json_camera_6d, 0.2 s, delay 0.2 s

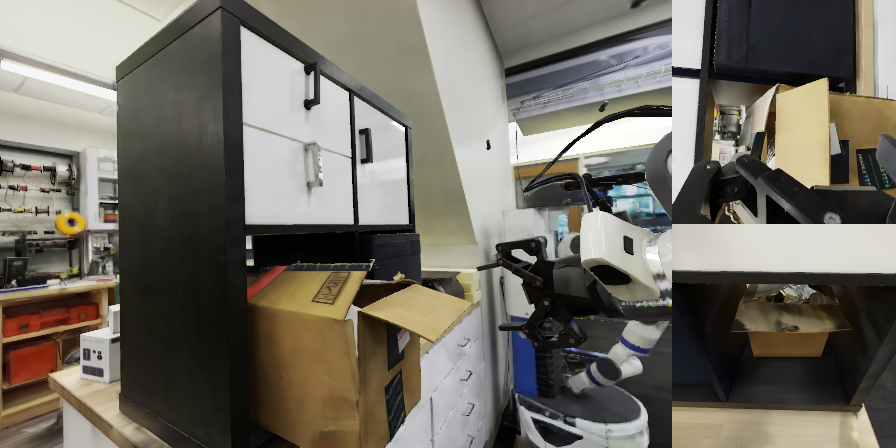R 240 113 490, -45 29 84, 27 95 -19, 88. Camera 370, -4 -100 4
{"arm": {"position": [0.240, 0.113, 0.490], "rotation": [0.850, -0.141, 0.507, 0.268, 0.945, -0.187], "gripper": 0.088}}

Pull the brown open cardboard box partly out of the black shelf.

{"arm": {"position": [0.260, 0.092, 0.479], "rotation": [0.864, -0.125, 0.488, 0.241, 0.953, -0.184], "gripper": 0.088}}
